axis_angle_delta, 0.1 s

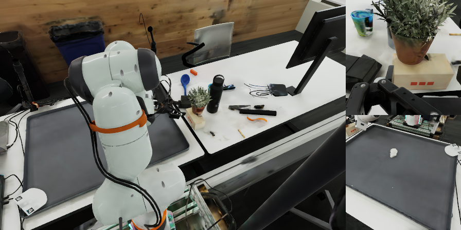R 438 -362 120, -10 -92 -37, -100 10 2, 88. Camera -209 6 879, 61 -29 -74, -42 -91 1

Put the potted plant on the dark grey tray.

position: 0.7 -1.5 -0.8; rotation: 0.04 -0.97 0.22 1.2
